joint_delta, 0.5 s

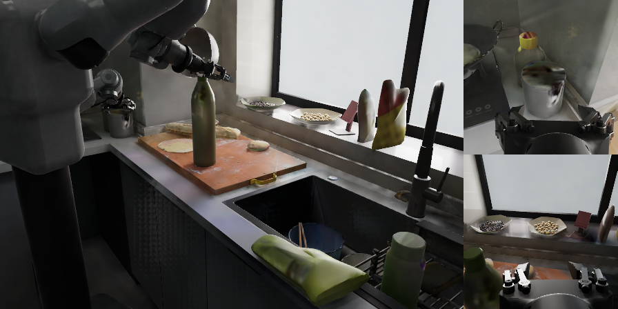R joints 75 40 -115 142 126 26 73, 494 -222 347, 88 -15 -45, -17 -99 1, 64. L joints 46 -69 -14 -102 -62 31 -82, 563 372 140, 59 58 -56, 71 -70 1, 89. Camera -490 -921 553, 77 53 -35, 56 -83 0

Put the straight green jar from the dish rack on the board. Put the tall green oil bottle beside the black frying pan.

R690215231443366304385501 L559569577323486533581494
